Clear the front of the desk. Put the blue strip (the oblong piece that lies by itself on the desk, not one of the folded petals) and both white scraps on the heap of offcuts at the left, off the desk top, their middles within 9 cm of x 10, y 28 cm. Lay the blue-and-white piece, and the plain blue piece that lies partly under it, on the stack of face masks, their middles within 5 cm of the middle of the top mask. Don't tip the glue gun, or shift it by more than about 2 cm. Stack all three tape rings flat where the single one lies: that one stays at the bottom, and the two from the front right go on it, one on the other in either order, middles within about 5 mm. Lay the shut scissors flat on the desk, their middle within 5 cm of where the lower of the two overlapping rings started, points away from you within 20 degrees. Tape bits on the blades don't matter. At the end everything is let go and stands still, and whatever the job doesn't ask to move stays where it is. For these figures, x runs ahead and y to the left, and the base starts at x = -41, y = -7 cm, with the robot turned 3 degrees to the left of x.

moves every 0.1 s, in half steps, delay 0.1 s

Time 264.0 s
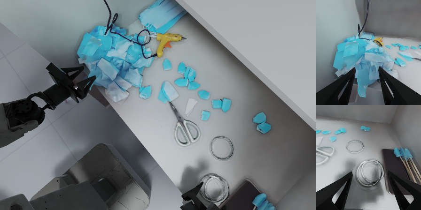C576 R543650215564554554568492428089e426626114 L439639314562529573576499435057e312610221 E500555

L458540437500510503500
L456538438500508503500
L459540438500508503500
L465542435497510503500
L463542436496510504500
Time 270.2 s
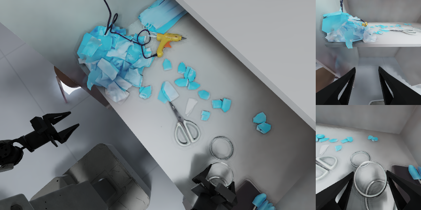C576 R552652231558546567577494437081e441630120 L422659278574533559562500422057e291587218 E500555

R523490540502496504500
R518492533500498506500
R513504533498498509500
R511510538496498510500
R514496535499498507500
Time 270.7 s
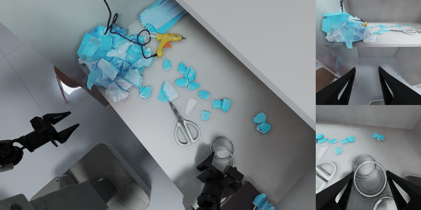C576 R556654241552553567580499439081e450633129 L422659278574533559562500422057e291587218 E500555

R509494519
R505500515499498504500
R503506514496498504500
R502508515496500504500
R504502517496500504500
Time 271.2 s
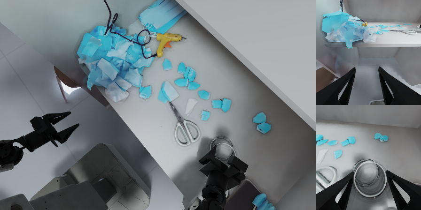C576 R558655246549556567580500441081e454634134 L422659278574533559562500422057e291587218 E500555

R506500514496500504500
R505502515496500504500
R503502511
R502500507
hold
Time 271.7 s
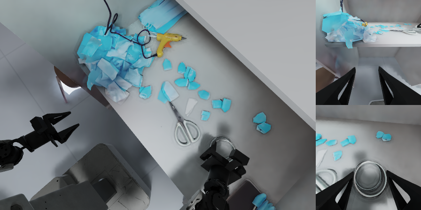C576 R559656249547560565581501441081e457634137 L422659278574533559562500422057e291587218 E500555

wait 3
R500502506
R499504510
R498506514
R496504513
R499500507
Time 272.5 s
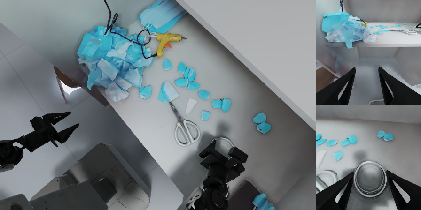C576 R558657251546560565581502441081e457634139 L422659278574533559562500422057e291587218 E500555

hold
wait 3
R503502500
R506506500
R504506498
hold
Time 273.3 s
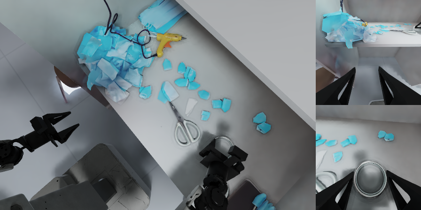C576 R558657252546560565580502441081e457634139 L422659278574533559562500422057e291587218 E500555

R501500499500500500514
R501500499500500500509
R501500499500498500506
hold
hold
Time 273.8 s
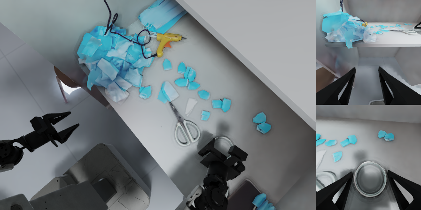C576 R558658252546560565581502441088e456634139 L422659278574533559562500422057e291587218 E500555

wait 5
R491484486506502497500
R482468475510502493500
R474468452514504488500
R470484432515508489500
R476500443510508495500
R478510441497506503500
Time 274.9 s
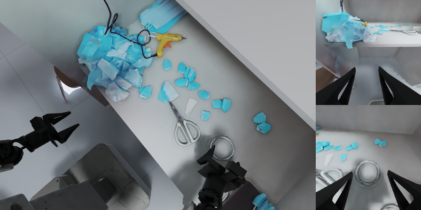C576 R556649245552548570580501440088e450633132 L422659278574533559562500422057e291587218 E500555

R482504437493506507500
R483496436495506506500
R486502430492508506495
R479510437490506507495
R482508448495506506492
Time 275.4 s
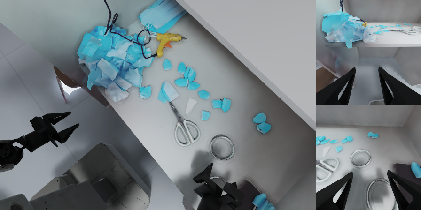C576 R552650230555553565576502435087e441631124 L422659278574533559562500422057e291587218 E500555

R488502457496506504492
R492502471497504503492
R492502476497502503492
R493504478497502503492e498494479
R495502476497502503492e498494479
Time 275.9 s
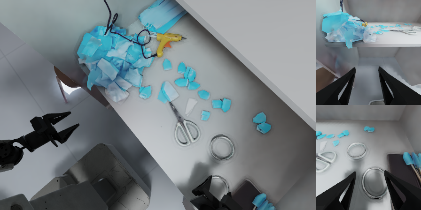C576 R549651221555557561573503432070e436629119 L422659278574533559562500422057e291587218 E500555

R495504479496502502492
R496502480496502502492
R495502482497502503492
R496502480499502501492
R497502486499502501492
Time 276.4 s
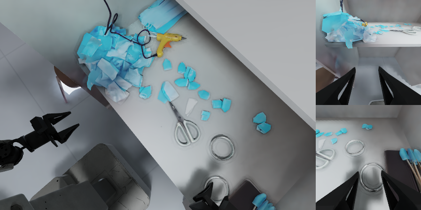C576 R548651218555559559572502431056e435628116 L422659278574533559562500422057e291587218 E500555

R495502493499502501492
R497500497500500500492e504498490
R498500496500500500493e505496488
R500502494
R498502496
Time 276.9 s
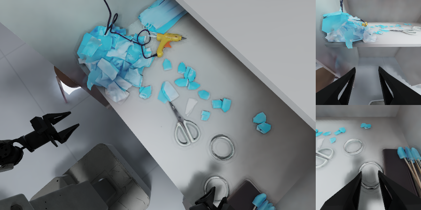C576 R548652216555559559572502430041e435628115 L422659278574533559562500422057e291587218 E500555

hold
hold
hold
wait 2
R509512508497500503500
R518528516493500507500
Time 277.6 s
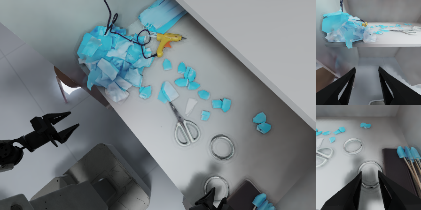C576 R548652215555560558572502430040e436628114 L422659278574533559562500422057e291587218 E500555

R518532519495500506500
R519522520497500503500
R510524509
R504524504
R501518501e508498491
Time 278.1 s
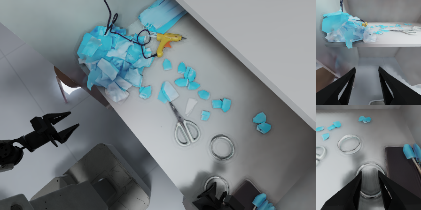C576 R551658218553564556571503430040e440630118 L422659278574533559562500422057e291587218 E500555

R499508501e508498491
R491500513
R483500522
R474500531
R475498534
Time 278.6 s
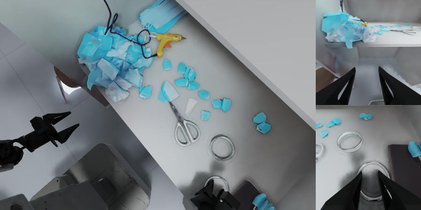C576 R550661220552564556571502430040e440629118 L422659278574533559562500422057e291587218 E500555

R485490519
R496480507
R503474500
R507472498e515498489
R501478490501500496540e508494477
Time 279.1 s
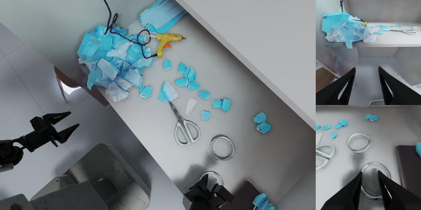C576 R545658224551565556572504430040e438630119 L422659278574533559562500422057e291587218 E500555

R498486485504500493540
R492492485505500494536
R489504485501500499517
R492502488501500499507
R495498490
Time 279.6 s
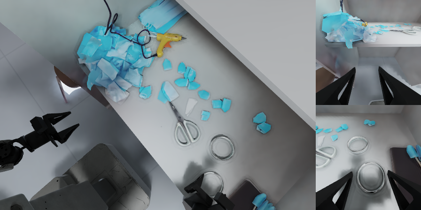C576 R545655221554561557572502430088e437628115 L422659278574533559562500422057e291587218 E500555

R495496487503500497500
R492498488503500497500e496490475
R494500489e500492476
R498500493
hold
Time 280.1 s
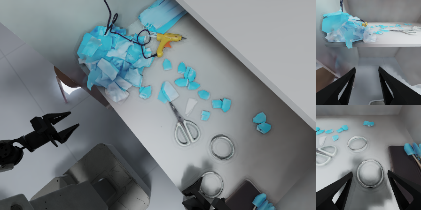C576 R544654218555559558571502430088e435627111 L422659278574533559562500422057e291587218 E500555

hold
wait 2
R502512504
R503522506
R503524506499500501500
R502522504
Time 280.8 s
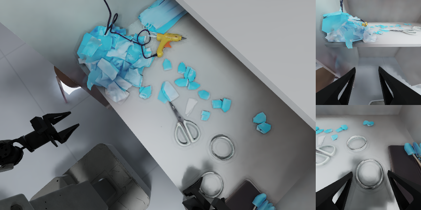C576 R544656218556559559571502430088e436627111 L422659278574533559562500422057e291587218 E500555

R503510506
R506506508
R507508510e518502501
R509510511e521504501
R509508511
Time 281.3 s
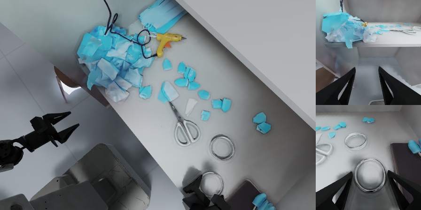C576 R545659219556559558571503430088e437627112 L422659278574533559562500422057e291587218 E500555

R509506505
R504502504
hold
R501502501499500501495
R500500503499500501495
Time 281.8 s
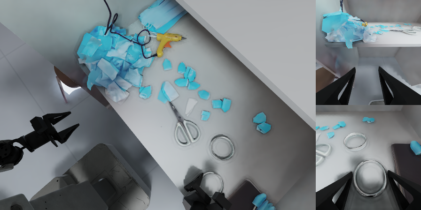C576 R546660221555559558571502430088e439628112 L422659278574533559562500422057e291587218 E500555

R500500503500500500492
R499500501500498500492
R499502499499500501492
R501502499499500501492
R500500500500500500495
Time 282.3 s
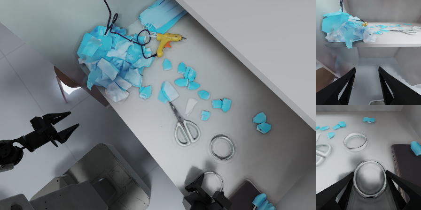C576 R546660221555560558571502430080e439628112 L422659278574533559562500422057e291587218 E500555

R501500499500500500495
R500500500500500500506
hold
hold
hold
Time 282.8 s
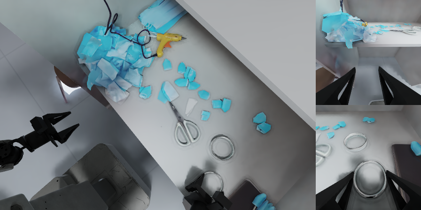C576 R546660221555560558571502430080e440628112 L422659278574533559562500422057e291587218 E500555

R503480506508498491500
R506462514518496484500
R516462533515494487500
R522472550505492494500
R522474547504492496500
R531472552503492497500
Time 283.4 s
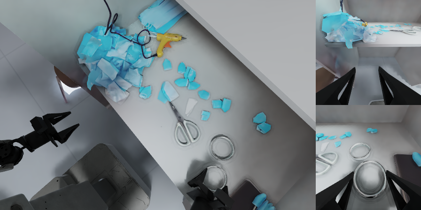C576 R549655228556550565574504433080e443629114 L422659278574533559562500422057e291587218 E500555

R532480559499492499500
R532486559497490500500
R529482560499492501500
R525490544496496502500
R517496537496496502500
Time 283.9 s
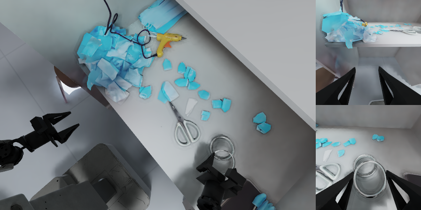C576 R555652240552551569579503438080e454631122 L422659278574533559562500422057e291587218 E500555

R510502531496496502500
R509498517
R506500514496498502500
R503504514494498503500
R504502517494498503500
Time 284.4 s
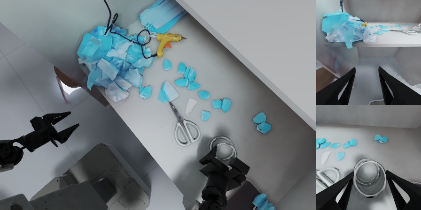C576 R557652246549555567580503440080e460632127 L422659278574533559562500422057e291587218 E500555

R505500515
R504502517497498503500e524498506
R504504517494498503500e527498506
R506500511
R507494504
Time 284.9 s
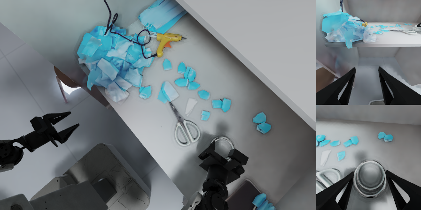C576 R557654250545560566581503442080e464632130 L422659278574533559562500422057e291587218 E500555

R501496501
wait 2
R504500501
R507504504
R506504503
R503498503
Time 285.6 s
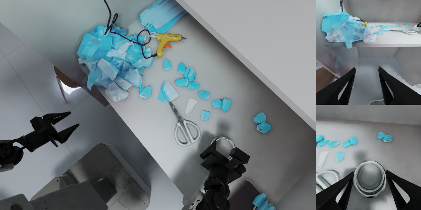C576 R558655250546560565581502441080e465632131 L422659278574533559562500422057e291587218 E500555

R502496504
R500496503
R501496501
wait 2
R500498506
R502500510
R502498507
R499500504
hold
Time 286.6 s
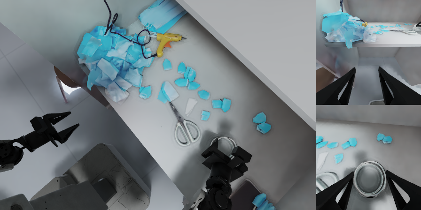C576 R559654251546560566581502441080e466632132 L422659278574533559562500422057e291587218 E500555

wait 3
R496502499
R490502496
R491502498
R494502497
R496502499
hold
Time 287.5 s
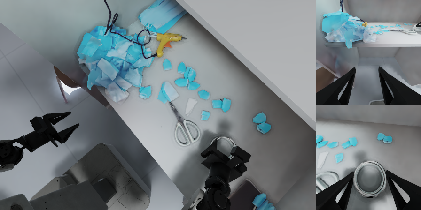C576 R559654251546560565581502441080e466632131 L422659278574533559562500422057e291587218 E500555

hold
hold
R496502499
R494500500
R496500499
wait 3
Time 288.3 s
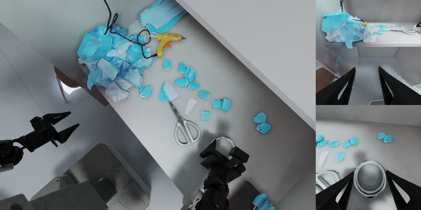C576 R558655251546560565581502441080e465632131 L422659278574533559562500422057e291587218 E500555

hold
R504500504
R507500507
R507498507
R503498506
R502498504
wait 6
R500502500
R500504500
hold
hold
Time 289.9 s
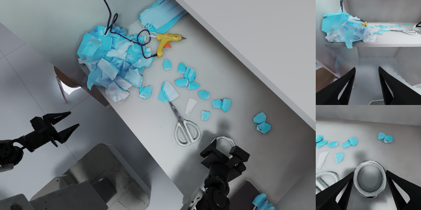C576 R558655251546560565581502441080e466632131 L422659278574533559562500422057e291587218 E500555

R500500500500500500514
R500500500500500500510
R501500499500500500507
hold
hold
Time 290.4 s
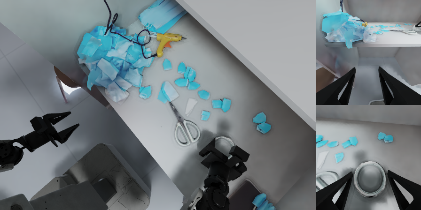C576 R558655251546560565581502441088e465632131 L422659278574533559562500422057e291587218 E500555

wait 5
R494486489504502498500
R485472478506502497500
R480470454504500501500
R480480433503502506500
R486490441502502507500
R491504445499502507495e495488449
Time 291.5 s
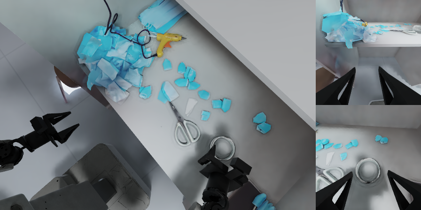C576 R556649243547557567580504440088e461632125 L422659278574533559562500422057e291587218 E500555

R494508451499500507495e502486450
R502508450497500506492
R501506457497502506492
R496506475499500504492
R494502480499500504492e509490473
